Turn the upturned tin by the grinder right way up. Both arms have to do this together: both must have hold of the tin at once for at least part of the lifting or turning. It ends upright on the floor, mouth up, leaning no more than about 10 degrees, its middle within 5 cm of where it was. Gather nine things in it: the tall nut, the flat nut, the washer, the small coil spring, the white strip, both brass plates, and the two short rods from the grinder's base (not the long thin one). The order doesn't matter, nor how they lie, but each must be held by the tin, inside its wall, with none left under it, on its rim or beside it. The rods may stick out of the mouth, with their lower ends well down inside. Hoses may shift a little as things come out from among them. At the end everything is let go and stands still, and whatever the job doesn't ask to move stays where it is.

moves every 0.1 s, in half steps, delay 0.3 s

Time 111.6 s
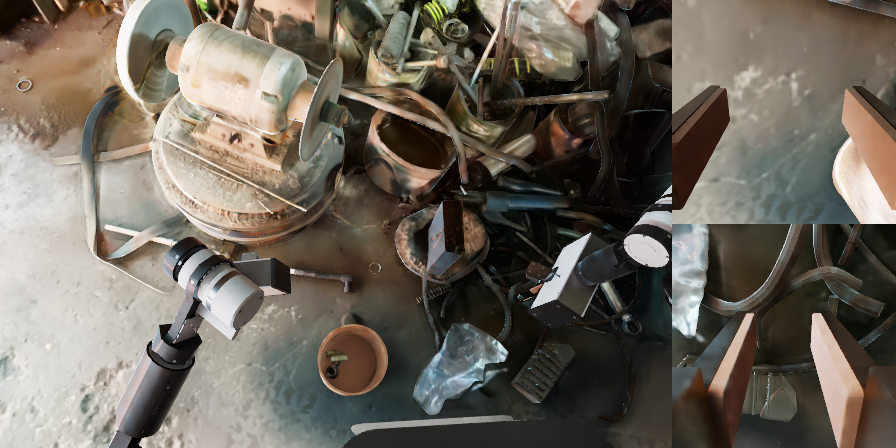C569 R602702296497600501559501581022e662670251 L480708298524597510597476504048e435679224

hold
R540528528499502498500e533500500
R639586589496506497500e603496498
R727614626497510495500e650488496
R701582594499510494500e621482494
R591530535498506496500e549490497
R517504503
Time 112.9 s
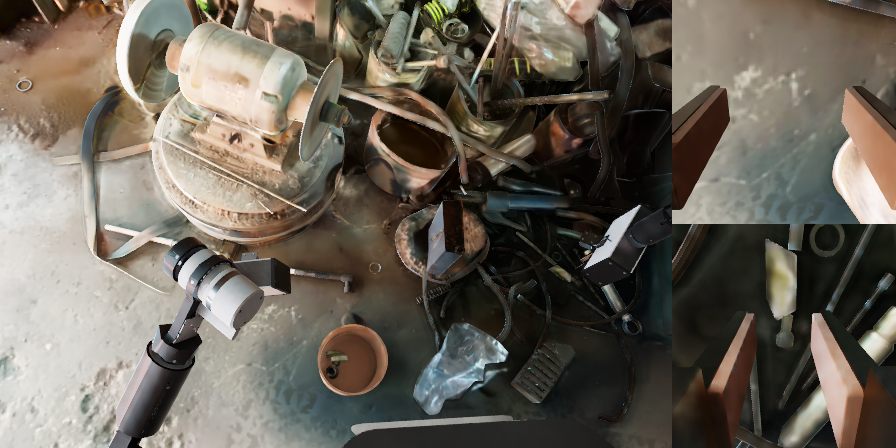C569 R641721317500600499563500577022e686668250 L480708298524597510597476504048e435679224

R495524503
R496524500500502500500
R496524500
R496524502
R496524502
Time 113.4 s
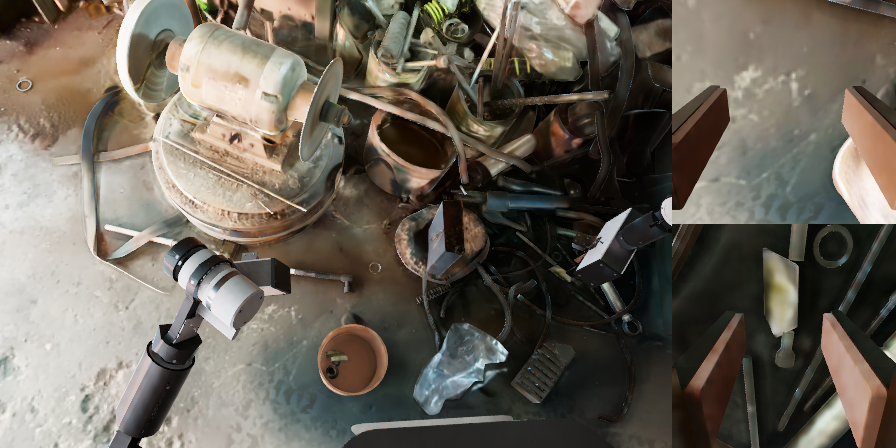C569 R640727318500600500564500577030e685669249 L480708298524597510597476504048e435679224

R497514499
R499512498
R498518501
R498514501
R500512500
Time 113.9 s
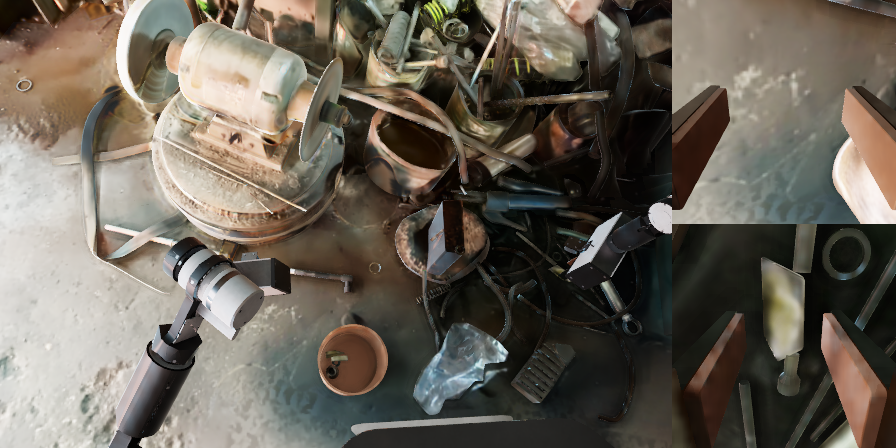C569 R639732318500600500564500577030e683670248 L480708298524597510597476504048e435679224

R500516500
R499516498
R499510498
R500504500
R500504500
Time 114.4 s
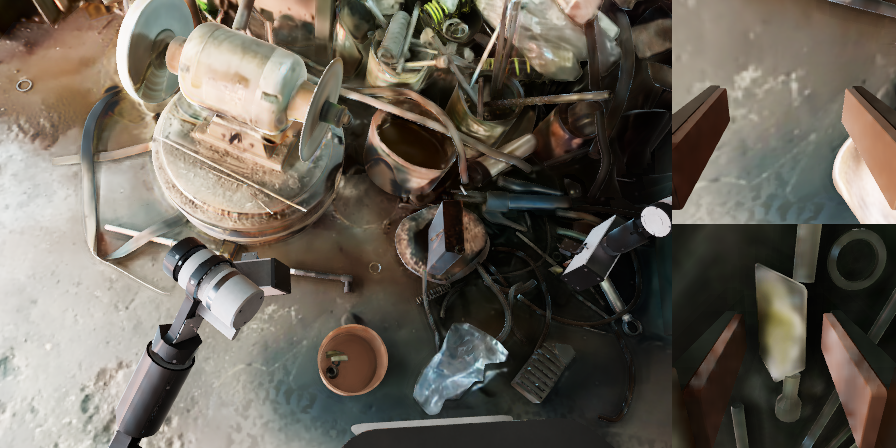C569 R639736318500600500564500577030e683671248 L480708298524597510597476504048e435679224

R500504500
R500502500500502500495
R500502500500502500495
R500500500500500500492
R500500500500500500492
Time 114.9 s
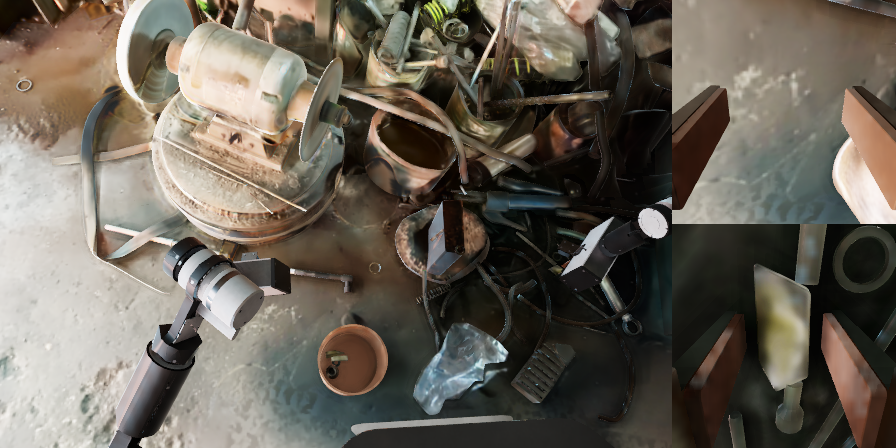C569 R639738318500600500564500577029e683671247 L480708298524597510597476504048e435679224

R500500500500500500492
R500500500500500500492
R500500500500500500492
R500500500500500500495
R500500500500500500495
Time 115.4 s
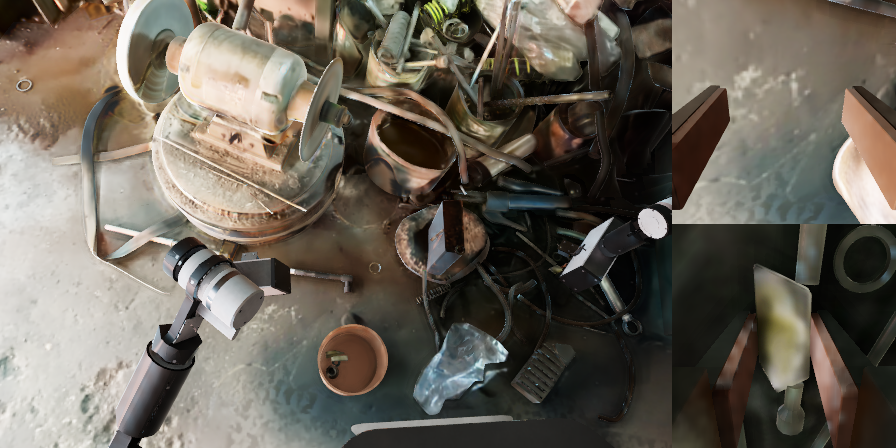C569 R639738318500600500565500576020e682671247 L480708298524597510597476504048e435679224

R500488500500500500506
R500476500
R500474500
R500474500
R501484502
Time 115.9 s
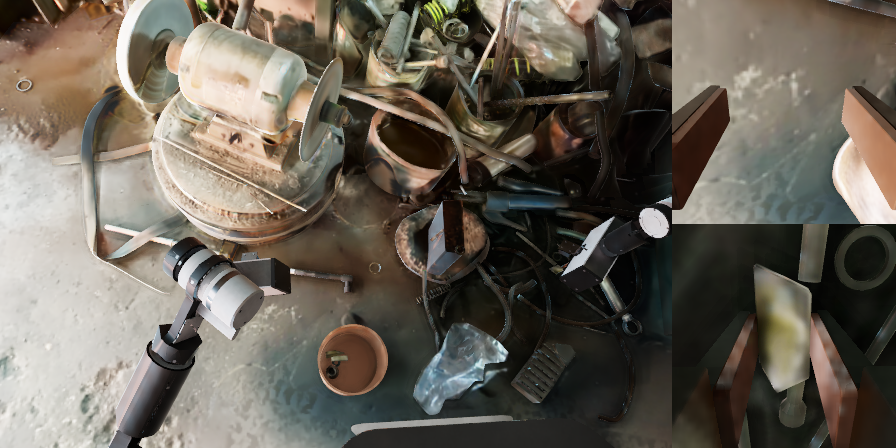C569 R639736318500600499564501576020e683671247 L480708298524597510597476504048e435679224

R501496502
hold
hold
R480484494501496502500e488504499
R433442479501482506500e453510500
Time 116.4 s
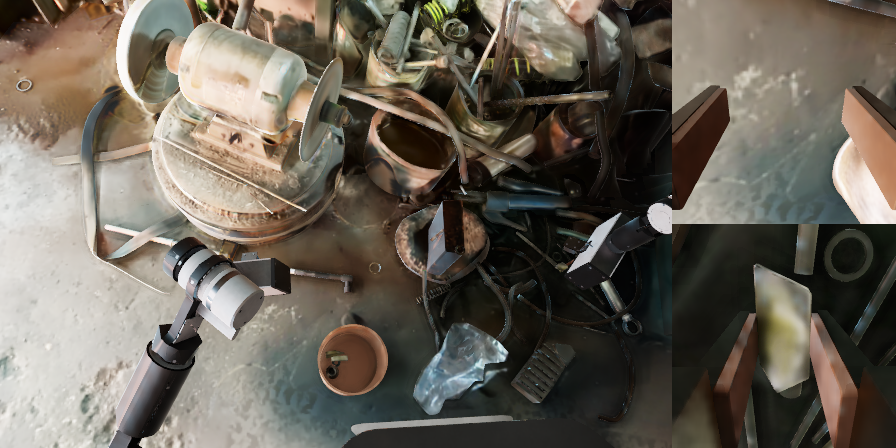C569 R639732318500600500564500576020e682670248 L480708298524597510597476504048e435679224

R388396460502470510500e417514501
R371366446503466512500e392512500
R385364439503468512500e389506499
R410380440503476512500e405500496
R451426461504486509500e441498497
R481474487502494504500e479500497
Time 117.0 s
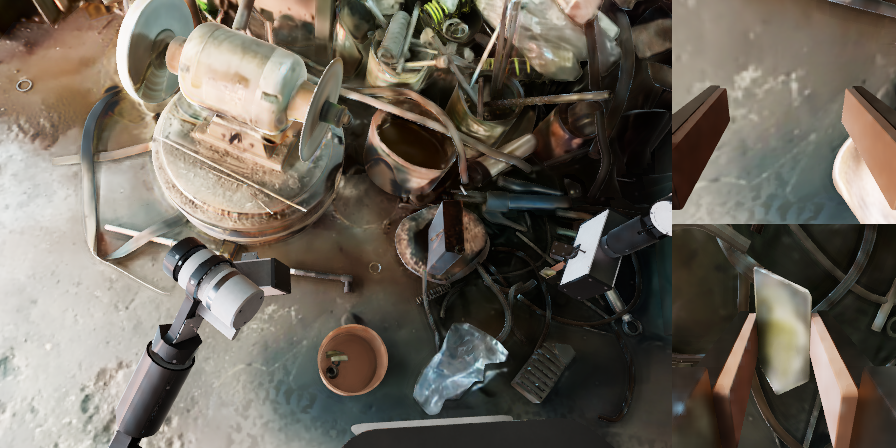C569 R616708307493600500545503589020e666672248 L480708298524597510597476504048e435679224

R497496499
hold
hold
hold
R487498501501496502500e498498501
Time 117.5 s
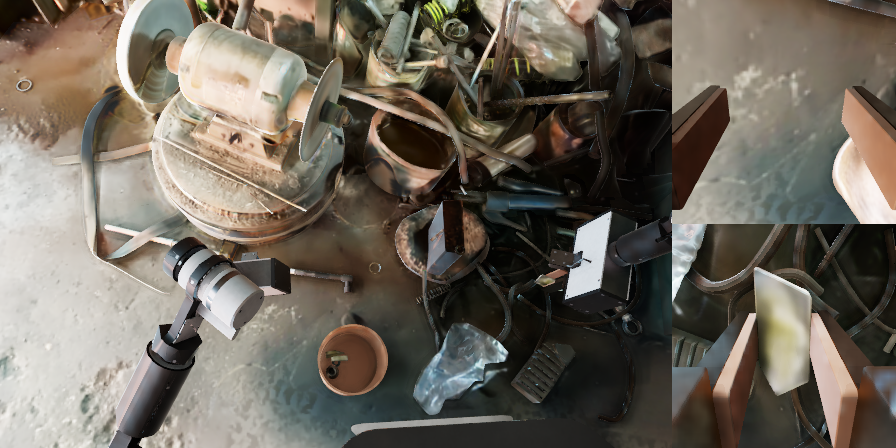C569 R607695301489599500537504593020e653672248 L480708298524597510597476504048e435679224

R453494504503486507500e490492511
R409486503506474513500e482484524
R370478497506464517500e473474537
R343472485507456519500e467464547
R325470465506450522500e463456553
R321472443504446522500e460448556
R331478422502448519500e459440559
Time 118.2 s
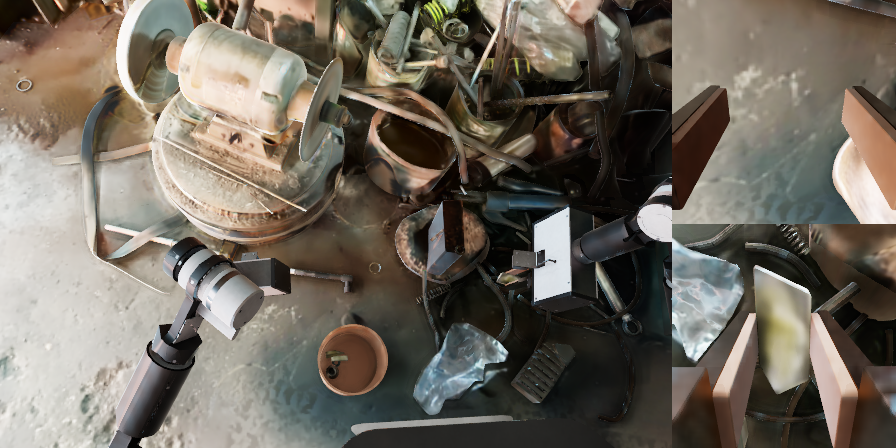C569 R578690300475597500509502600020e648666256 L480708298524597510597476504048e435679224

R347488410500452513500e455434559
R373500407498456510500e454428557
R398514413498462505500e458424553
R425528429500472500500e459424548
R448536449501480497500e464428541
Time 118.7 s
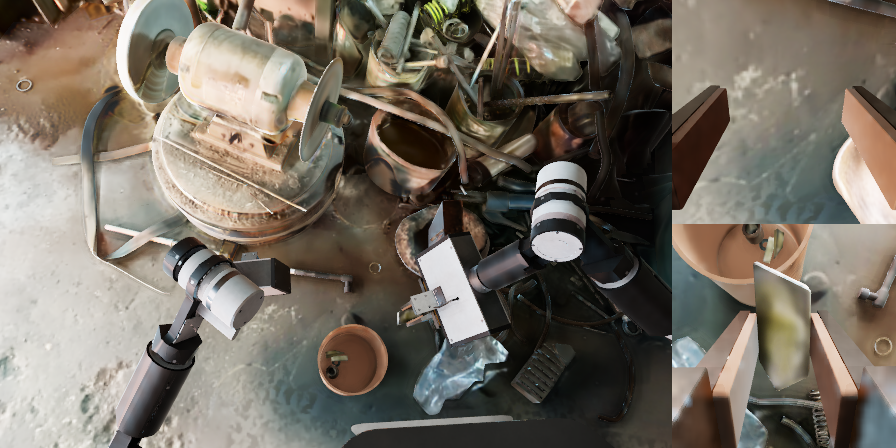C569 R533686278461591484462500592020e637650270 L480708298524597510597476504048e435679224

R465540472500486496500e468430535
R479538492502492495500e471438527
R487534506504496494500e476448520
R493524512505498496500e483462515
R496512511e493478508
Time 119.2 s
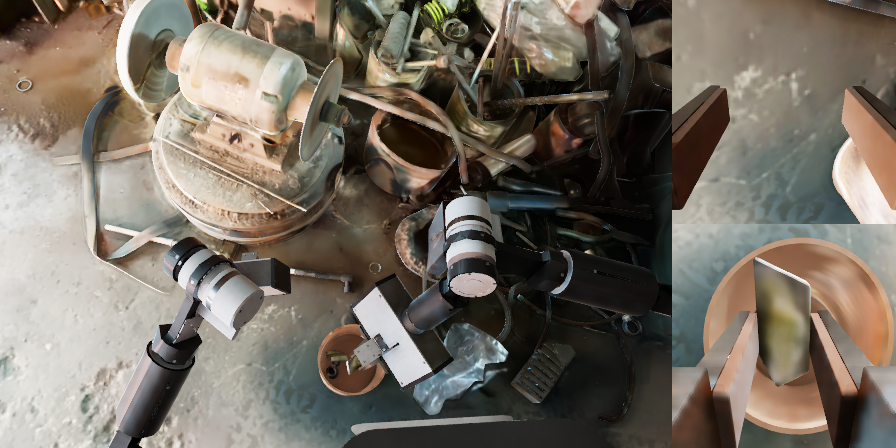C569 R519694266465591477447501585020e629634281 L480708298524597510597476504048e435679224

R500504504e499492503
hold
hold
hold
hold
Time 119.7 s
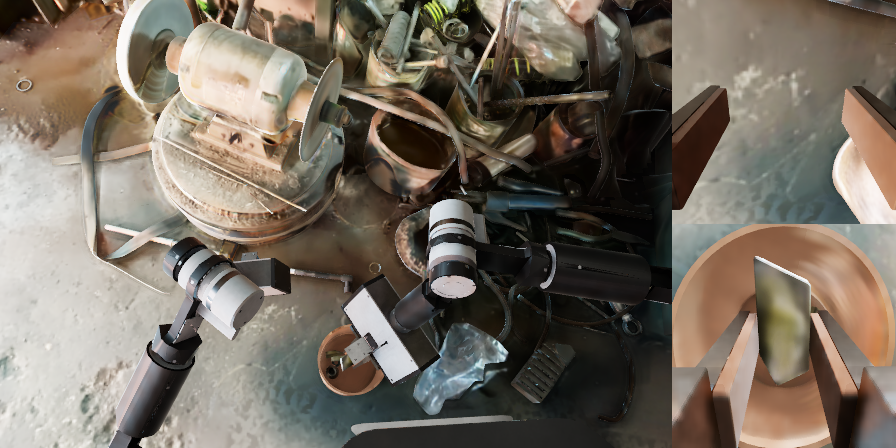C569 R518699268468592479446500584020e625628282 L480708298524597510597476504048e435679224

R496516500501506497500e495508494
R487558501502522495500e484528476
R479596499503538492500e477548460
R481608491503542492500e470554450
R483596483501536493500e473546451
R491562486502522495500e479530465
R497522493502508499500e494512487
R499504498
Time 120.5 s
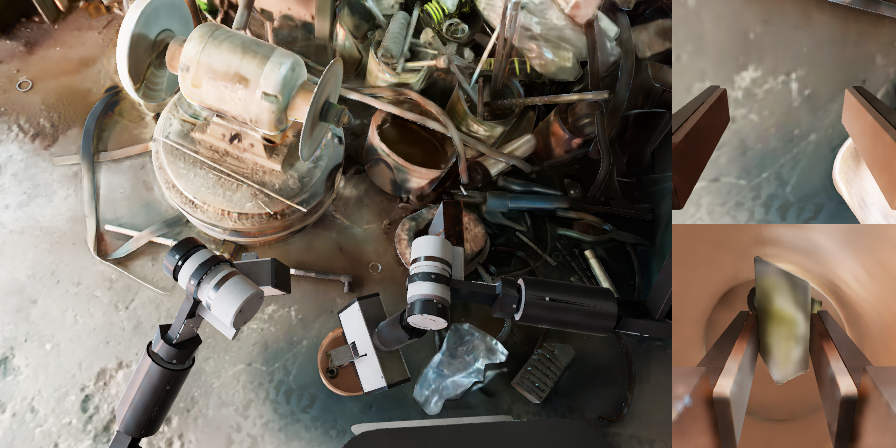C569 R514719268469595490472500596020e621635276 L480708298524597510597476504048e435679224

hold
hold
hold
R500500500500500500514
R500500500500500500507
hold
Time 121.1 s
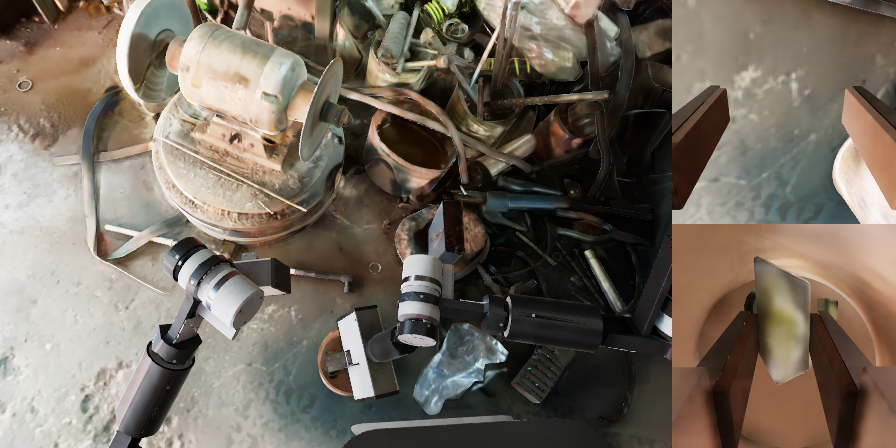C569 R513725267470595493478500598020e618638272 L480708298524597510597476504048e435679224

hold
hold
hold
hold
hold
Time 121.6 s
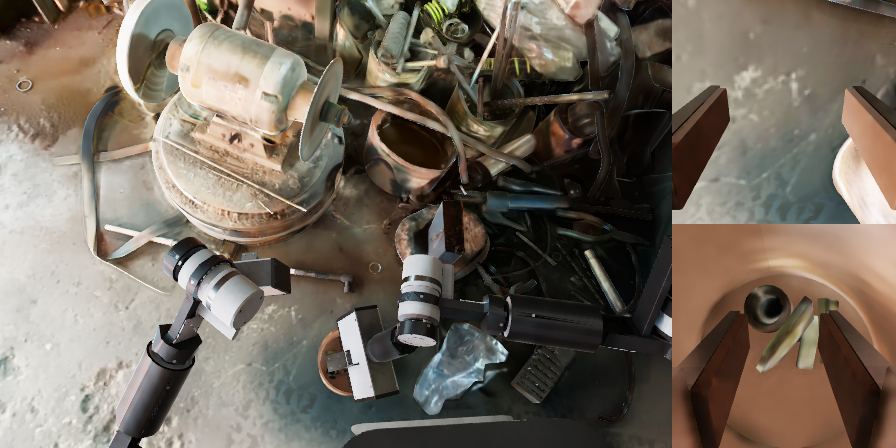C569 R513725267470595493478500598028e619638272 L480708298524597510597476504048e435679224

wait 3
R503484496497498499500e504500503
R510442493e517498512
R520396500498500501500e528494522
R531376510e534492526
R534386517503502501500e531492523
R524424518e520494515
R508470507e509498505
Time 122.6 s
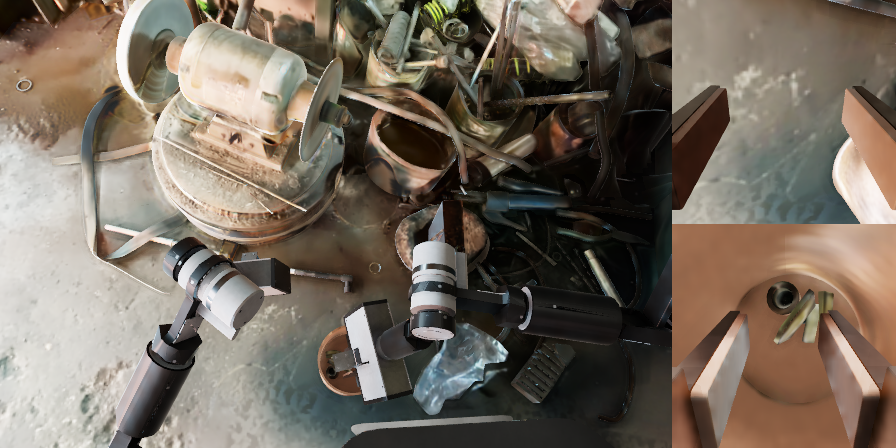C569 R516709266470595491477502597028e622638274 L480708298524597510597476504048e435679224

R501496502
hold
hold
hold
R503496501501498502500e504506498
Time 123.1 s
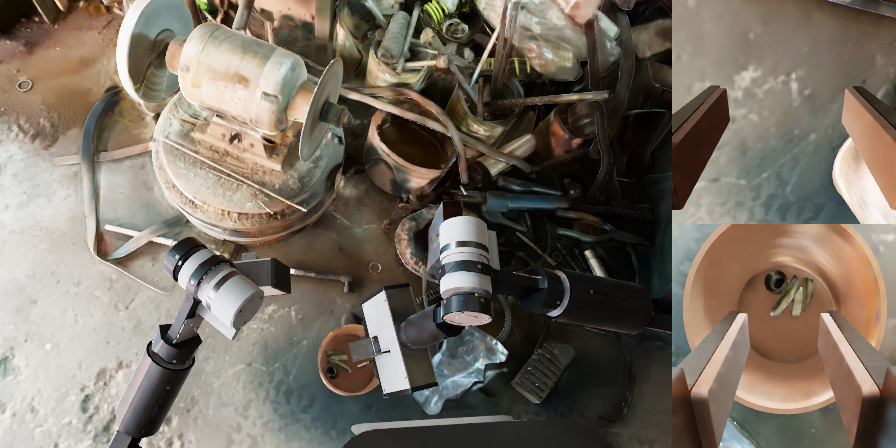C569 R520695268470595493478501598028e627638277 L480708298524597510597476504048e435679224

R512484501501494502500e512518492
R527472505501490502500e519534484
R543462517500488504500e531548477
R565458531503490505500e538558469
R590460546505494502500e543566460
R618468558504496500500e547568454
R642482562505500497500e553568449
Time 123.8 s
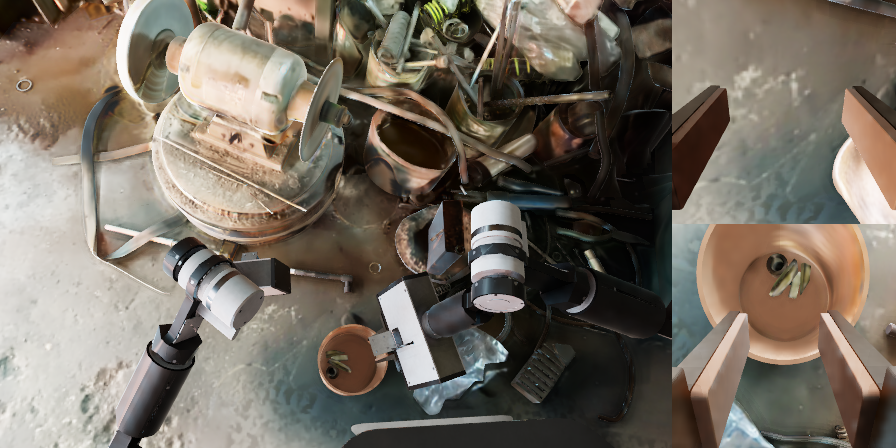C569 R529688271469595492470498595028e631645273 L480708298524597510597476504048e435679224

R664496558505506491500e553564444
R678506545503510488500e551558443
R680514526501512484500e552552445
R667516508499512483500e547542449
R645514494498512486500e540532457
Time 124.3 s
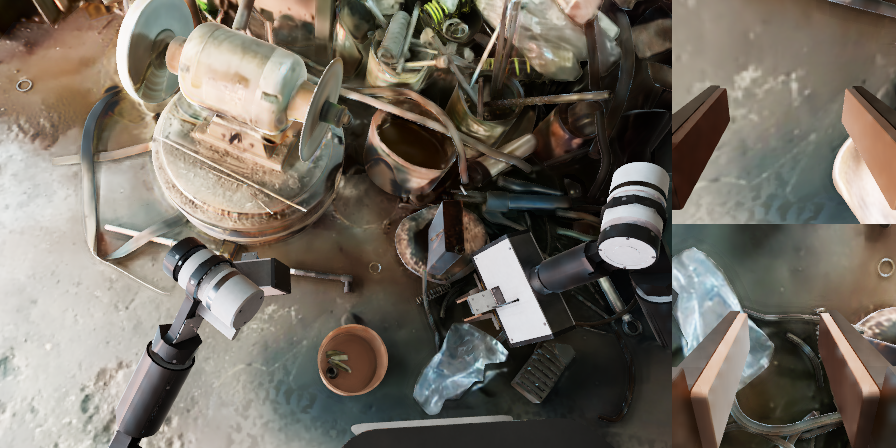C569 R568682287474596496469495595028e645662260 L480708298524597510597476504048e435679224

R608512489497510488500e530524466
R560508492498506492500e516512482
R521502497e506504493
hold
hold
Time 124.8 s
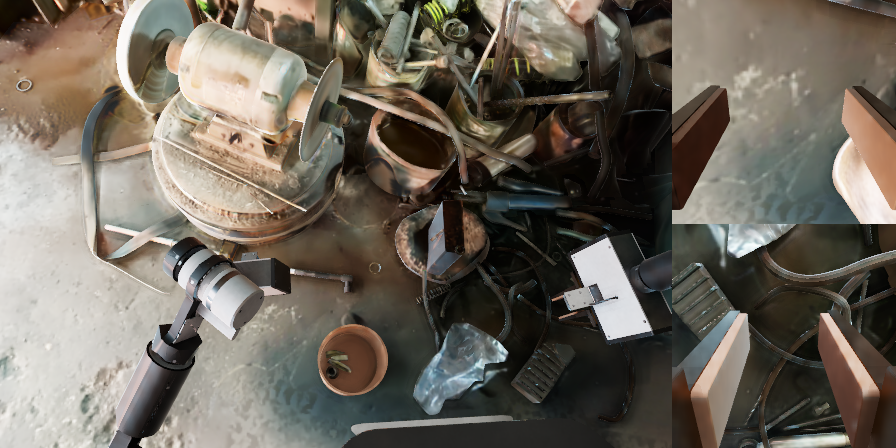C569 R607686287488599497478500598028e655672248 L480708298524597510597476504048e435679224

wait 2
L510502502500504500500e502500504
L533508509500514500500e510494517
L560514520501526502500e519488535
L585518526501536502500e528482551
L603520527501544502500e535476561
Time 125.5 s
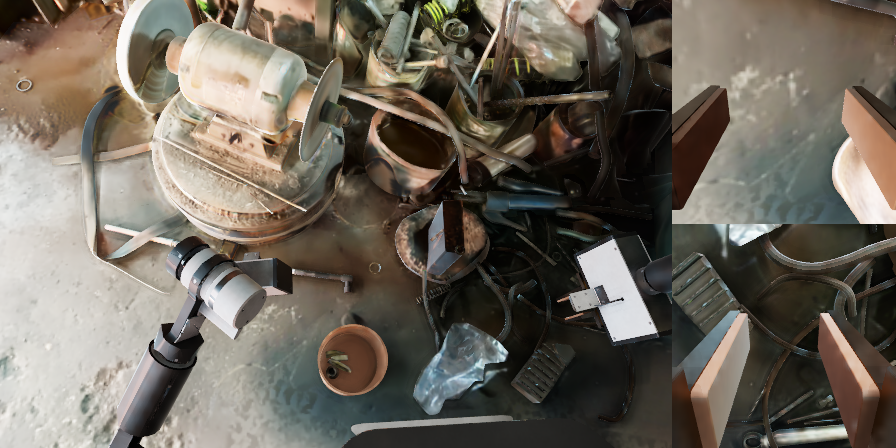C569 R607686287488599497478500598028e656672248 L482709299524597509597476501048e436679226

L612524527502550504500e539468570
L612526527503552507500e545460576
L607526525504554509500e549452576
L594528522505554511500e551446576
L575528524507552514500e548442570
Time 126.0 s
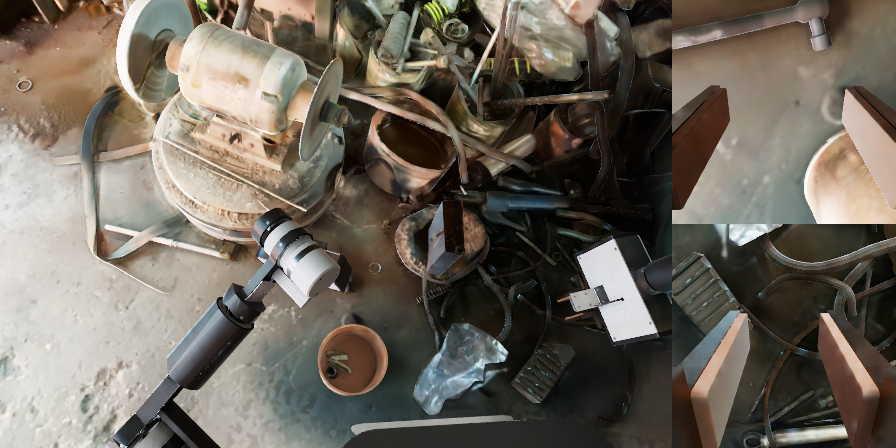C569 R607686287488599497478500598028e656672248 L508715305523597500590479462048e445672241

L557526528508548516500e548440566
L541520531508540516500e544442557
L524516533507534514500e540446548
L512512530506528513500e532454536
L505506524505520511500e525466526
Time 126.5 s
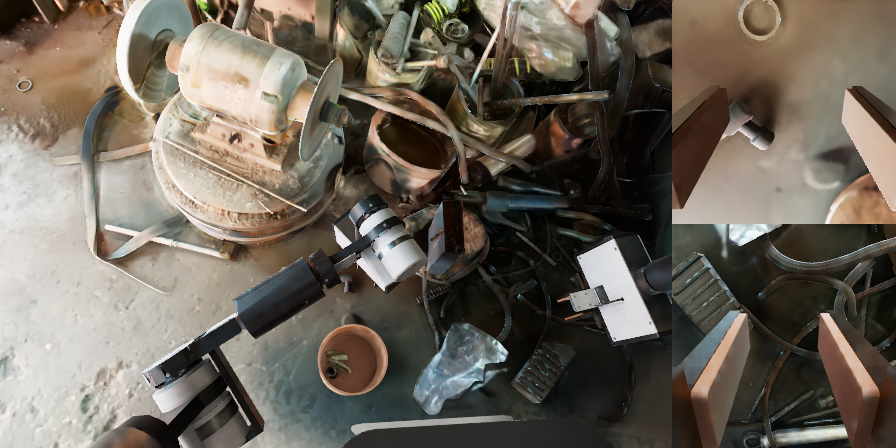C569 R607686287488599497478500598028e656672248 L530724312510599497562492422048e458658259

L501502517503510507500e516478515
L501500506e507492506
hold
hold
hold
